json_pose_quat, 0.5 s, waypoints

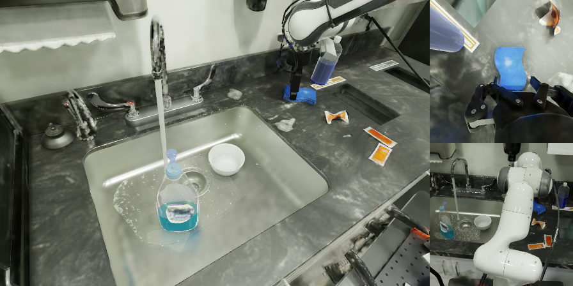R 658 -156 16, -15 -10 -98, -62 79 1, 89. Camera 257 530 467, 54 -46 -71, -58 -81 8
{"arm": {"position": [0.658, -0.156, 0.016], "rotation": [0.087, 0.325, -0.941, 0.024], "gripper": 0.089}}

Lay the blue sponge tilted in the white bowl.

{"arm": {"position": [0.662, -0.158, 0.014], "rotation": [0.086, 0.325, -0.941, 0.027], "gripper": 0.088}}
